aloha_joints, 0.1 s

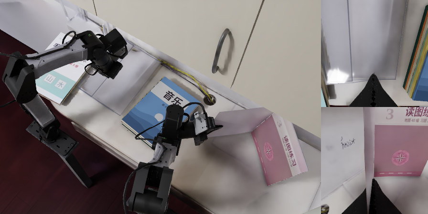R joints 21 76 28 27 64 26, 336 -284 174, 70 -69 -16, -71 -70 -11, 1. L joints -17 88 74 -63 -3 -20, 304 170 137, 21 -1 -98, 5 -100 2, 0. Camera -168 -391 1266, 37 26 -89, 58 -82 0
[-0.293, 1.542, 1.283, -1.102, -0.055, -0.347, 0.00, 0.373, 1.332, 0.481, 0.474, 1.113, 0.456, 0.01]

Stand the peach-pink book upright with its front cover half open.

[-0.293, 1.542, 1.283, -1.102, -0.055, -0.347, 0.00, 0.404, 1.463, 0.487, 0.603, 1.164, 0.421, 0.00]
